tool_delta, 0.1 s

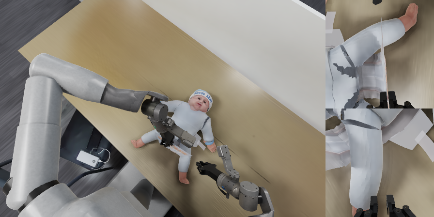R 178 835 -30, -46 80 39, 89 41 20, 12. L 41 768 60, 27 89 -37, -52 -19 -83, 3. Camera 937, 0 96 28, 100 0 0

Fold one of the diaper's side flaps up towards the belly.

R502504504500500492501 L502488496498500499497
